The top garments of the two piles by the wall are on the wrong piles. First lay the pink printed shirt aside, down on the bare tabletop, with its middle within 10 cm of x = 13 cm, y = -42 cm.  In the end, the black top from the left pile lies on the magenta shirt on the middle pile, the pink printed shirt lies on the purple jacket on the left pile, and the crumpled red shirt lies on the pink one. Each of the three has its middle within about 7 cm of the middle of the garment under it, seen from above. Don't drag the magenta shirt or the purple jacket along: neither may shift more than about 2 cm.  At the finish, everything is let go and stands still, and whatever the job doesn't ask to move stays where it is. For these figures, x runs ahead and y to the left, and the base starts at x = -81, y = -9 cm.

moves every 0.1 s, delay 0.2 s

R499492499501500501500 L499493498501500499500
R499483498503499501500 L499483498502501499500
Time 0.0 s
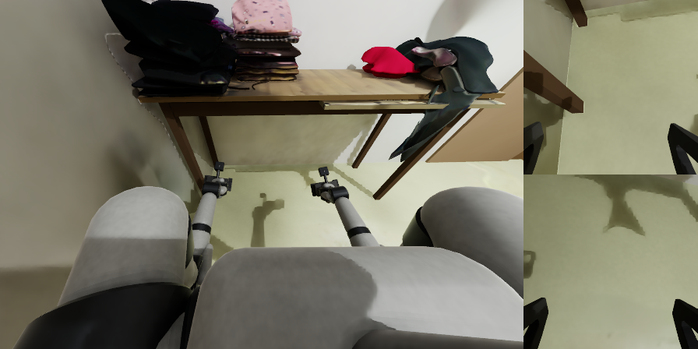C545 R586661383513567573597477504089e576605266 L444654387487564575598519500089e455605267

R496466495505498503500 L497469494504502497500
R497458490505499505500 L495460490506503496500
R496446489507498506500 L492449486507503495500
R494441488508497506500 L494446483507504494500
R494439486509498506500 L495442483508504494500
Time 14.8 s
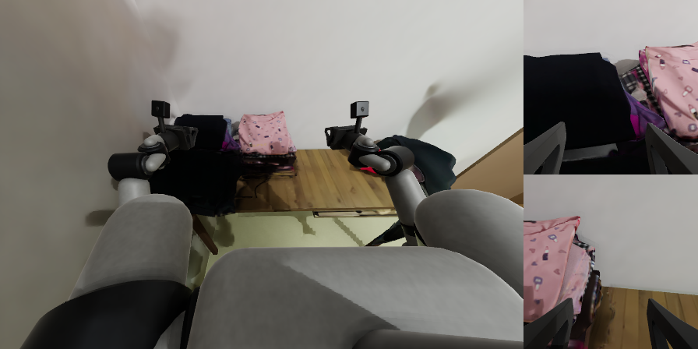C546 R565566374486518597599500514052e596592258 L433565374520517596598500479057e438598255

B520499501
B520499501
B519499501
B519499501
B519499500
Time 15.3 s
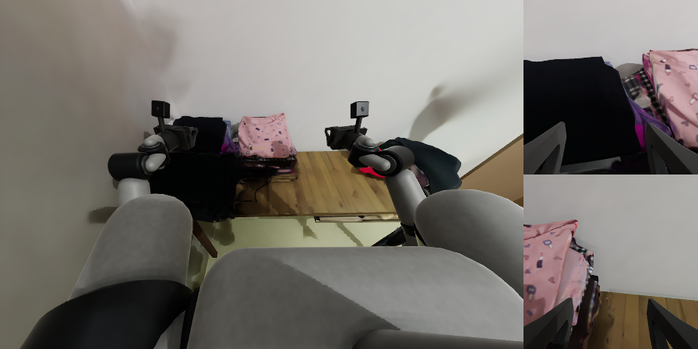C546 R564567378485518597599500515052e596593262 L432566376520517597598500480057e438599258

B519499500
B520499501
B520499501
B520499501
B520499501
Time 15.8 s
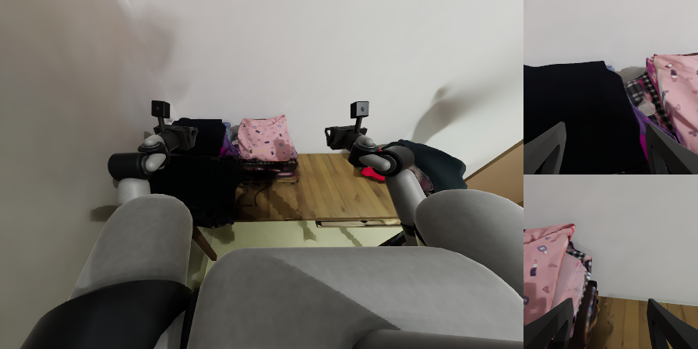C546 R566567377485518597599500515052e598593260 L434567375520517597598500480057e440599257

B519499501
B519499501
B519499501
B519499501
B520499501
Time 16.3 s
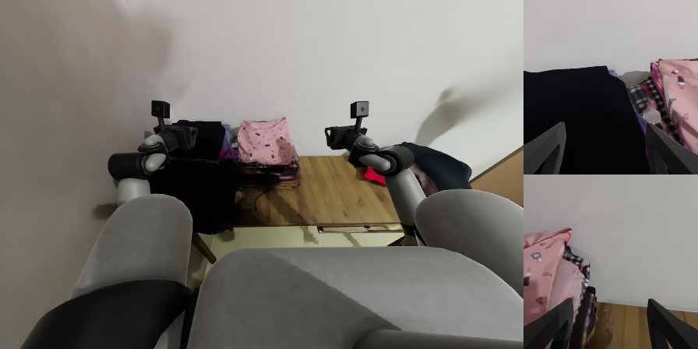C545 R564569375486518597599500514052e594595258 L432569375521517596598500479057e437601256

B520499501
B520499501
B520499501
B519499501
B519499501
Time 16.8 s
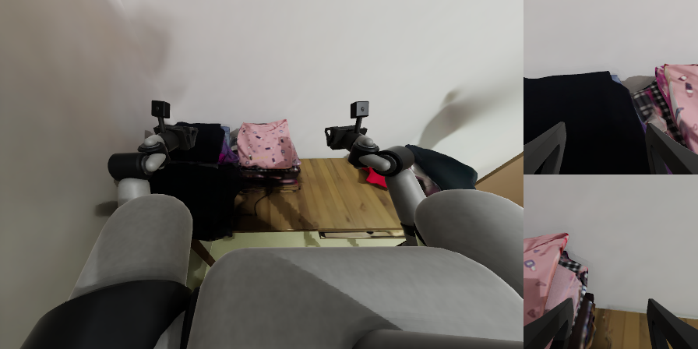C546 R566567377486518597599500514052e597593260 L434567376520517596598500479057e439599258

B519499500
B519499500
B520499501
B520499501
B515499501
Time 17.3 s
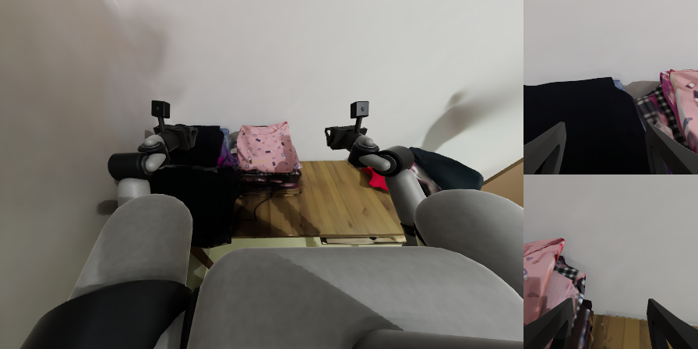C546 R566566373485518597599500515052e598592257 L435565372520517597598500480057e441598253

B510499500
B505499500
hold
hold
hold
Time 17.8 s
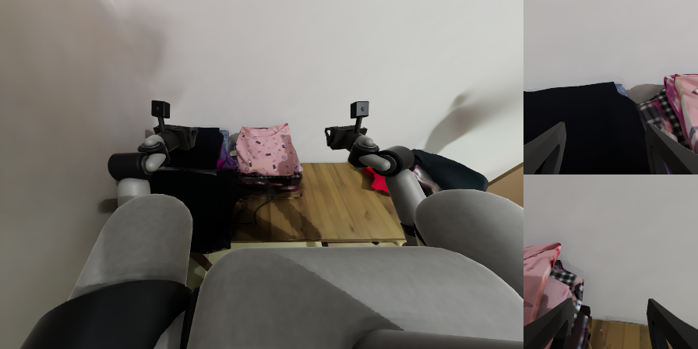C545 R566566377486518597599500514052e597591261 L434566377521517596598500479057e439598258

R497499500499498496500
R493500501498496492500
R487500502496492483500
R483501502495489477500
R481499504495487471500e522464519
R479500504494486468500e520457524
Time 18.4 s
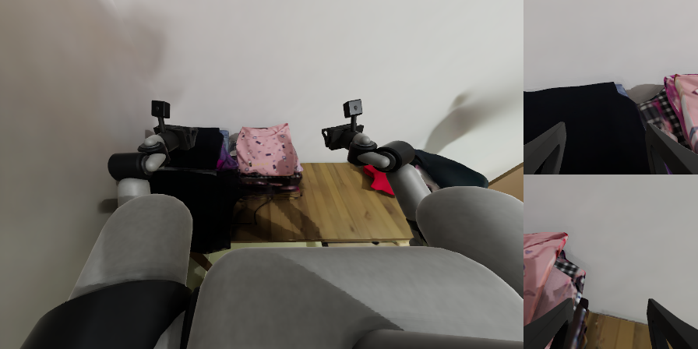C545 R561567377481525595595482524052e603583264 L434566377521517596598500479057e439598258

R477499504493485468500
R480496504494485467500
R481496503495486466500
R480496501495486467500
R478497499495486468500
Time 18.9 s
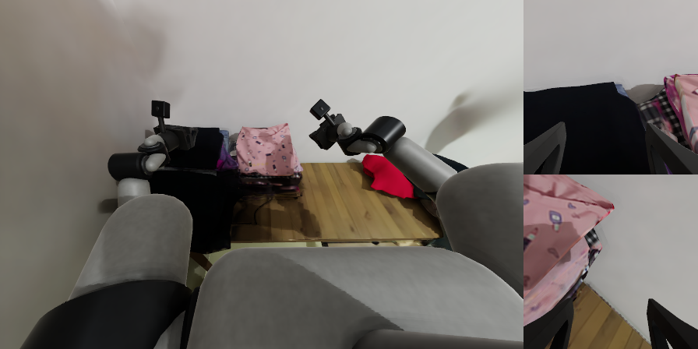C545 R549570378477549584562441552052e610559276 L434566377521517596598500479057e439598258

R477495499496486468500
R463504491491490476500
R448508484487495484500
R438515476486496488500e451481542
R439520472486495489500e448484538
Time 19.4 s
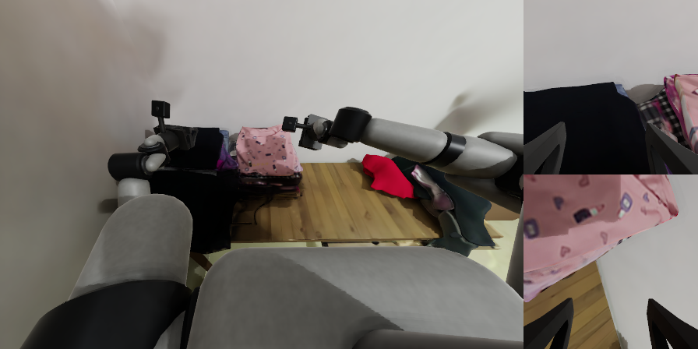C545 R535577374491572569520434572052e602537290 L434566377521517596598500479057e439598258

R448518474488496490500
R452517475489497491500
R464514480491498494500
R474509485494498496500
R490503494497499498500
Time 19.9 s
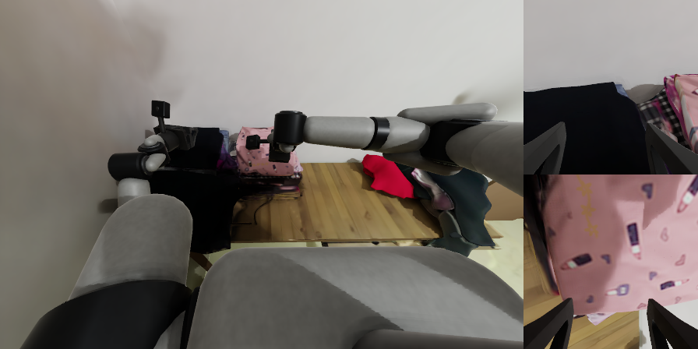C545 R511587361500586552505448586052e581532304 L434566377521517596598500479057e439598258

R496502496
R499500498
R499501498
R499501498
R499501498
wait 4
R499508500
R498517500500499500500
R496531502501497500500
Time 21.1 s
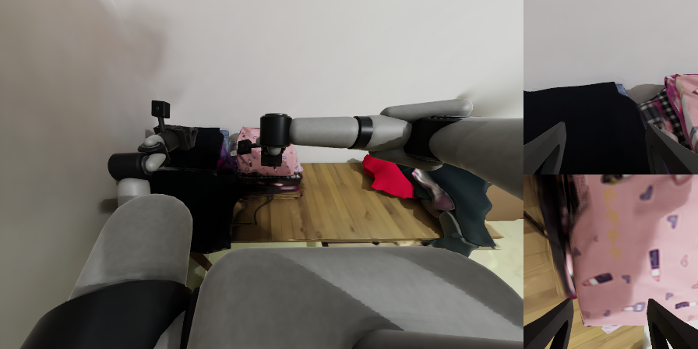C545 R509589360502587549504451587052e576534306 L434566377521517596598500479057e439598258

R496538503501496500500
R497533503500497500500
R497522503
R497513507
R497512508e496500501
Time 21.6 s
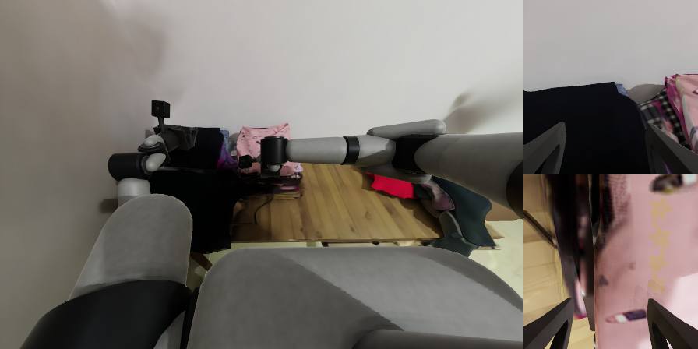C545 R508605360501588548500452588052e575541306 L434566377521517596598500479057e439598258

R500507506e497496501
R500501502
R500498502501499500460
R500499502501499500460
R500500500500500500460
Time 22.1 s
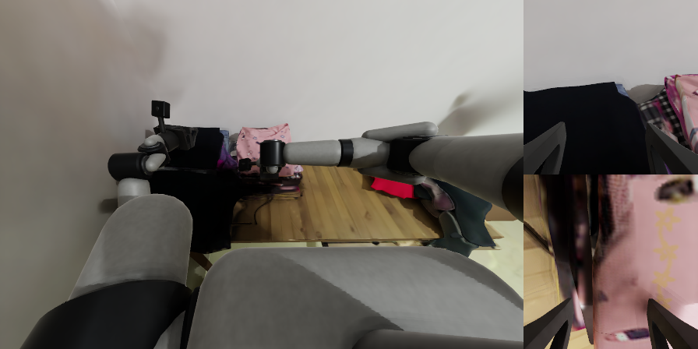C545 R507607362500587550500450587039e574542306 L434566377521517596598500479057e439598258

R501500501501500500480
R501498503501500500492
R501498502501500500492
R501498502501500500492
R501498502
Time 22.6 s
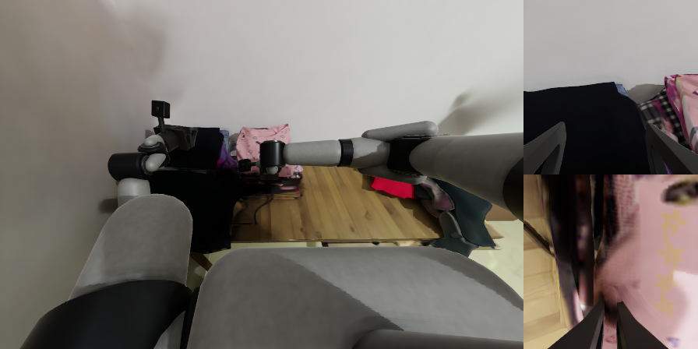C545 R507608361500587549499451587008e574541306 L434566377521517596598500479057e439598258

R500498502
R500498501
R501498501
R501498501
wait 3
R501491500503500500492
R501484500505500500492
R500470499508501500492
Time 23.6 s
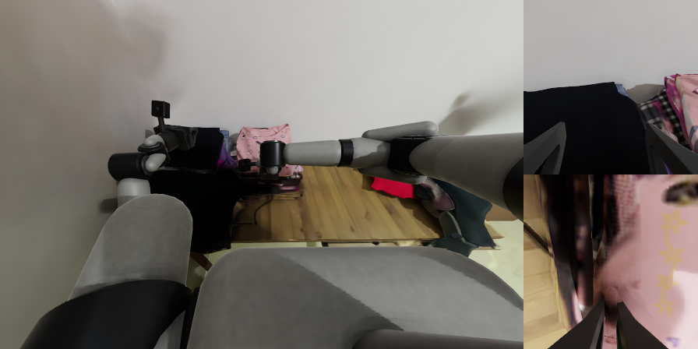C545 R507608362499586550498450586008e575541306 L434566377521517596598500479057e439598258

R500459498511501500492
R499449501514500500492
R500448503514500500492
R500443507517500500492
R499439510521500500492
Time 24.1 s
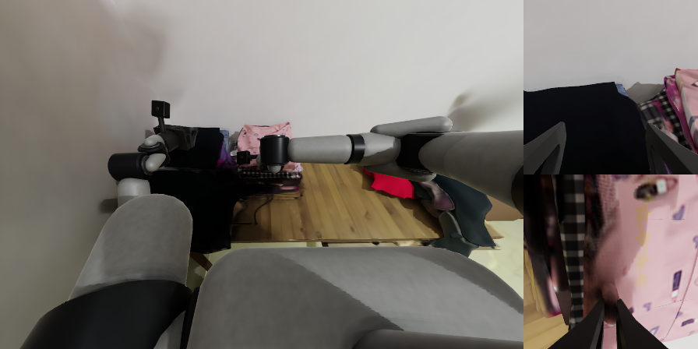C545 R507589362500575566499434575008e577537306 L434566377521517596598500479057e439598258

R499438514522501500492
R500438518522501500492
R500439524524500500492
R501442528526500500492
R503443530526500500492
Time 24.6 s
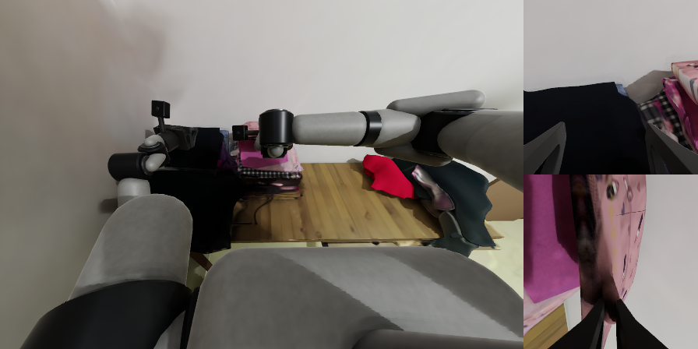C545 R507559371500543590499410543008e577528305 L434566377521517596598500479057e439598258

R505443528525500500492e503498499
R510447519519500501492e508496497
R513456510511500501492
R511471504506500500492
R506472502506499500492
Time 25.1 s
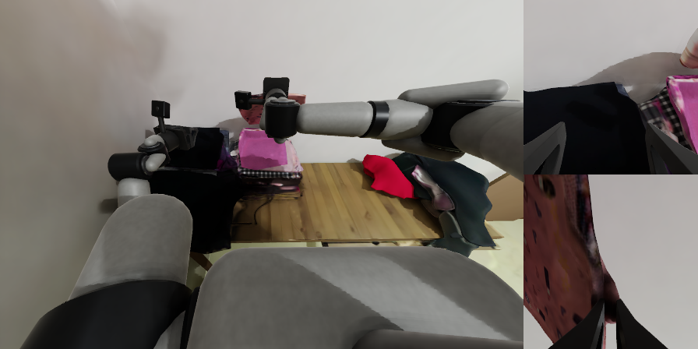C545 R512534383500506600499400506008e579525304 L434566377521517596598500479057e439598258

R499484499503498501492e504501499
R497492498e501504501
R497499498
R498503498
R497501498
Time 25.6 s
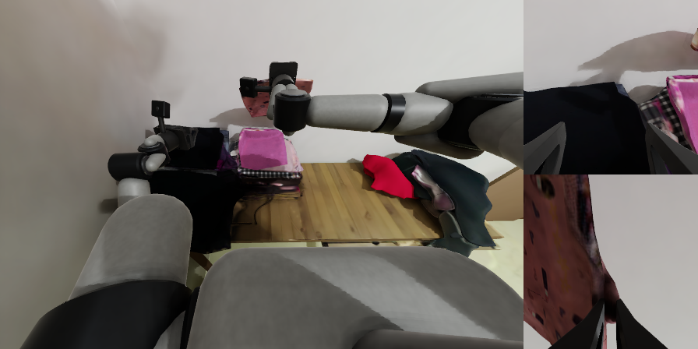C545 R514527384500499600499400499008e582523302 L434566377521517596598500479057e439598258

R497501498
R498500499
R498499499
hold
hold
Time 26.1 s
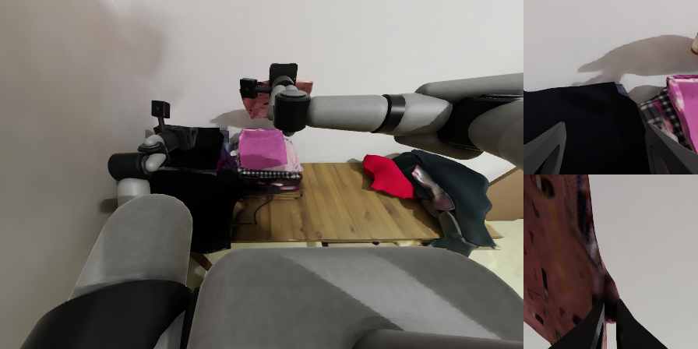C545 R514527383500501600499400501008e582523302 L434566377521517596598500479057e439598258

hold
hold
hold
hold
hold
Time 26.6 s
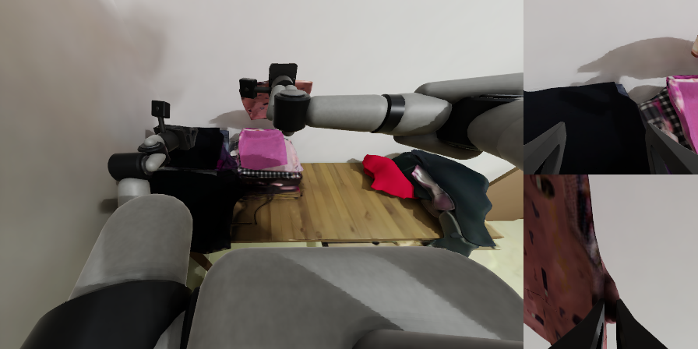C545 R513527383499501600499400501008e582523302 L434566377521517596598500479057e439598258

hold
hold
hold
hold
R509500499
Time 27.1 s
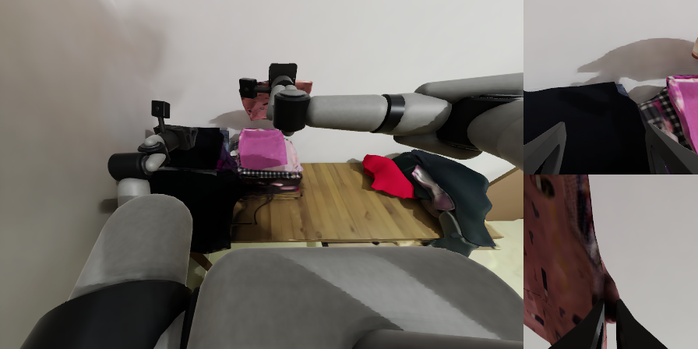C545 R513527383499501600499400501008e584523301 L434566377521517596598500479057e439598258

R517501498499501500492
R537503498498502500492
R551505497497503500492
R565506496496503499492
R571507496495504499492
R575506495495504499492e545494451
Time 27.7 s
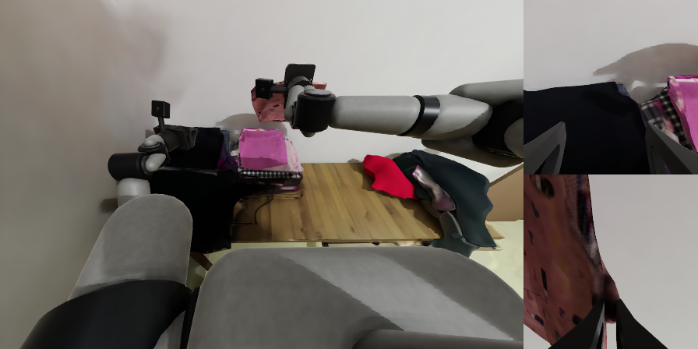C545 R529528381500505600500400505008e595522292 L434566377521517596598500479057e439598258

R574506494495504500492e540492448
R573511493495504499492
R574515493495504499492
R569523494495504499492
R565532495494504499492
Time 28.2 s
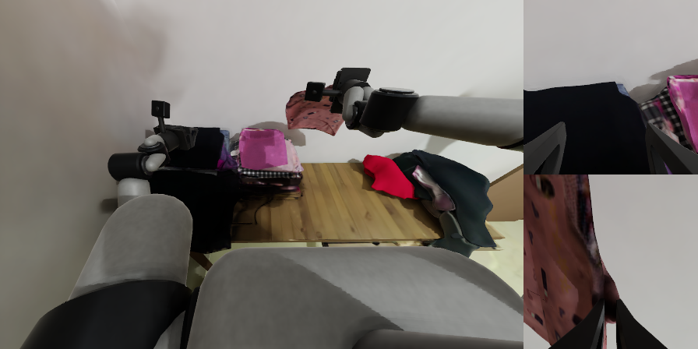C545 R563533378505514599501401514008e612517271 L434566377521517596598500479057e439598258

R552548497492503500492
R544556499491502500492
R528565501491501501492
R516569502492501500492
R508569504493500500492
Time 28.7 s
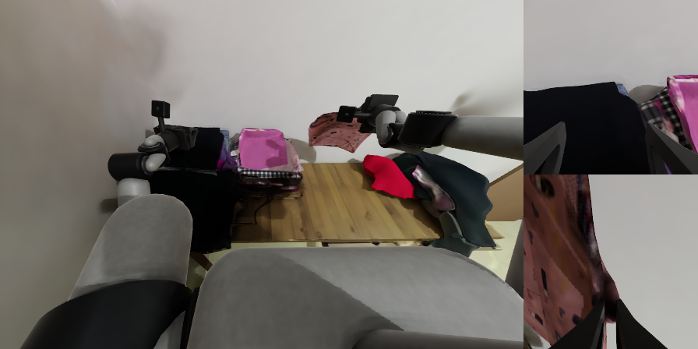C545 R587555377509527596502404527008e616517260 L434566377521517596598500479057e439598258

R503569504492499501492
R504568499491499501492
R504568493490499501492
R501563479489499501492
R498559468488499501492
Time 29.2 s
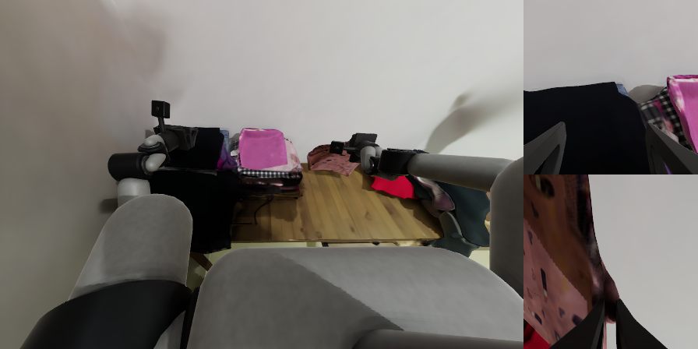C545 R590588378509540591503408540008e617529265 L434566377521517596598500479057e439598258

R496555457486499502492
R496548453486500502492e505505486
R496544457482500502492e505503488
R498549459477500502492
R500547465477500501492
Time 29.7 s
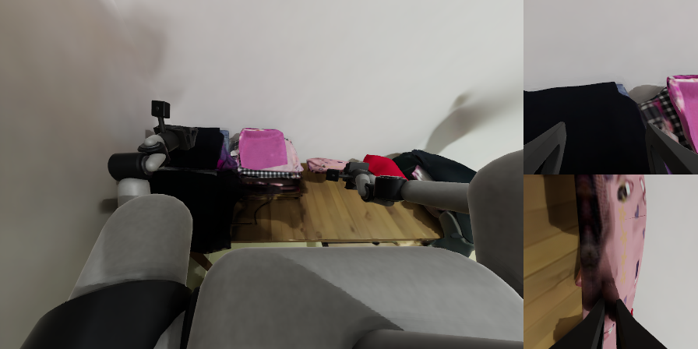C545 R588613360507561579506420560008e618534264 L434566377521517596598500479057e439598258

R498546468477499501492
R499540476481500501493
R500534482485500501493
R499529486490500501493
R499529488492499501493
